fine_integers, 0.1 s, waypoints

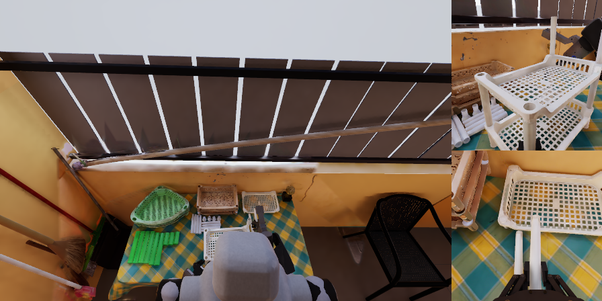R 432 -156 71, 68 3 -73, 7 -100 3, 16. L 192 147 119, 78 -58 -26, -60 -80 0, 16. Camera -74 72 1280, 68 -2 -73, -1 -100 2
43214,-15610,7138,-29208,-1121,-11505,1571,19214,14712,11931,21126,-7015,16251,1601

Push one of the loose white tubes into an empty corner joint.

45667,-14003,12086,-28060,-4715,-13186,0,19236,14632,11916,21146,-7013,16221,0
